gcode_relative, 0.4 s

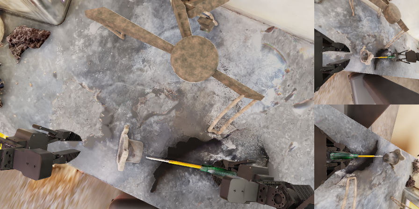R 224 -138 31, 14 51 -85, 98 -16 7, 20. L 295 225 126, 6 -51 -86, -97 16 -17, 25. Camera 302 -15 860, 12 5 -99, 0 -100 -5

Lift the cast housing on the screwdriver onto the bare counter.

T1 G91 G1 X-2.3 Y-12.4 Z-6.5 A-0.4 B3.4 C0.0 S0.0
T2 G91 G1 X-0.3 Y-0.3 Z-0.8 A0.0 B0.0 C0.0 S24.5
